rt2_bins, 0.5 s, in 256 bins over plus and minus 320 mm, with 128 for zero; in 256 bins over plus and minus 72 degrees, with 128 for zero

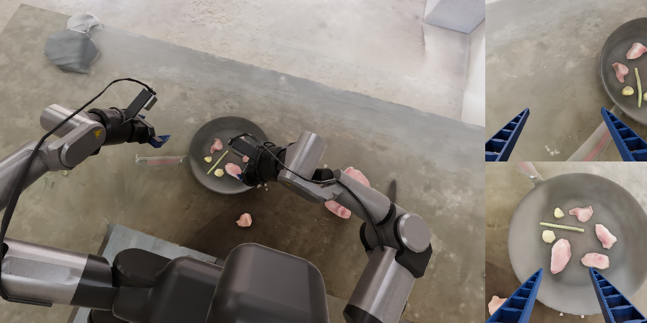R 368 90 97, 9 50 -86, 98 -18 0, 64. L 392 387 131, 50 -18 -85, -34 -94 1, 100. Camera 135 25 931, 28 9 -96, 30 -95 0

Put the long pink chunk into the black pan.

0 136 90 138 130 128 112 0 128 128 128 128 128 128 0
